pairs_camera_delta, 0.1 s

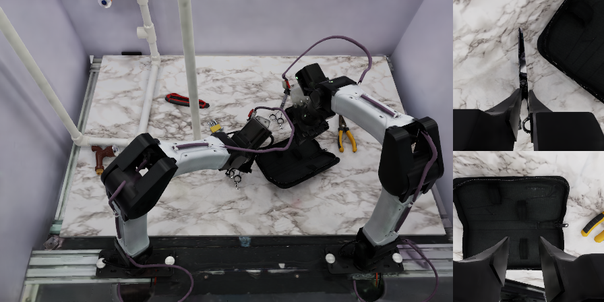R 231 -39 1002, -14 28 95, 89 -38 24, 43. L 48 33 1009, 20 -5 98, 90 40 -17, 11. Camera 942, 1 -50 -86

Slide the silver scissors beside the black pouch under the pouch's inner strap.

R: position x=+0 y=+0 z=+0 rotation rx=-0.1 ry=-0.1 rz=-0.2 grip=-1 | L: position x=+11 y=-9 z=-23 rotation rx=+2.6 ry=+12.3 rz=+11.5 grip=-6
